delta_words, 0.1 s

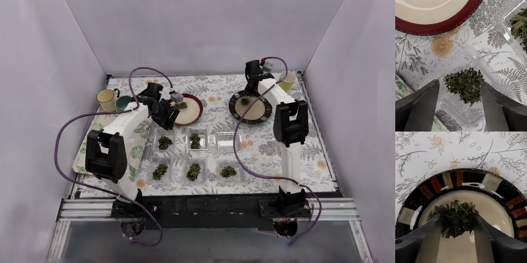R 272 856 745, 31 72 62, 87 5 -49, 35. L -156 832 540, 36 87 35, 73 -3 -68, 48. Camera 944, -2 86 51, 100 2 0

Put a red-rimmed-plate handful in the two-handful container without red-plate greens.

R left 42 up 40 near 19 tipnear 5 ccw 19 close 4 L right 15 up 9 away 88 tipaway 4 cw 11 tipright 3 close 1
